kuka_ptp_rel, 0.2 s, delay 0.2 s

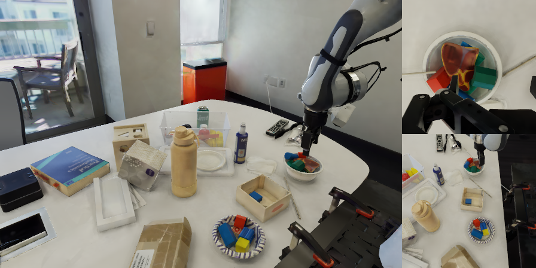R joints -35 26 -3 -138 -17 167 -33, 387 -305 155, -2 -10 -99, -19 98 -10, 86. Camera 44 529 639, 66 -59 -47, -65 -76 2

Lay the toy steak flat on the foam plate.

PTP_REL {A1 -0.45, A2 1.34, A3 -0.33, A4 0.94, A5 -0.28, A6 0.65, A7 -0.42}
GRIP(85.2)
